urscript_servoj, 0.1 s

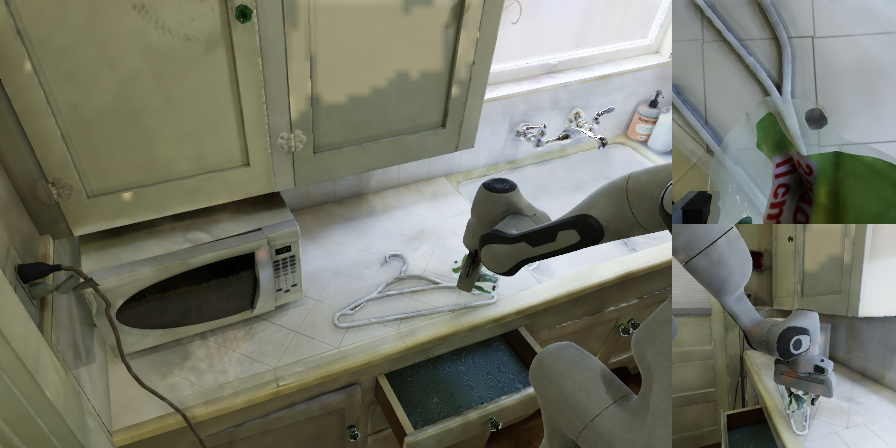R joints 78 -38 -115 -134 -54 138 26, 421 -266 78, 2 2 -100, 39 -92 -1, 66. Camera -38 544 1033, 57 -47 -67, -63 -77 0
servoj([1.3657, -0.6688, -2.0030, -2.3389, -0.9439, 2.4153, 0.4476])
rq_move(39)

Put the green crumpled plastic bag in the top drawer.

servoj([1.1355, -0.5678, -1.8970, -2.5488, -0.9668, 2.5329, 0.6169])
rq_move(54)
